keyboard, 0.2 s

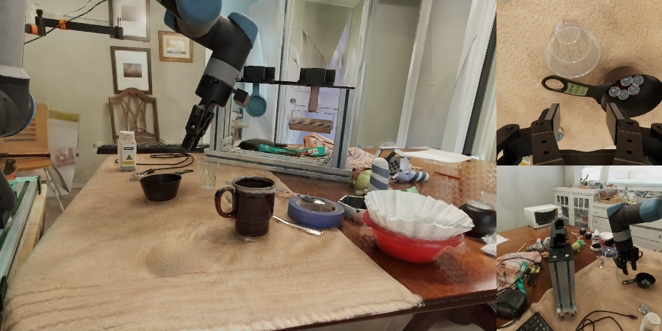R -127 131 713, -37 92 -14, -5 -17 -98, 43. Camera 245, 1 24 97, 100 -5 0

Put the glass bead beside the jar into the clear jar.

> d42 f5 s26 i3 e7 l13 x12
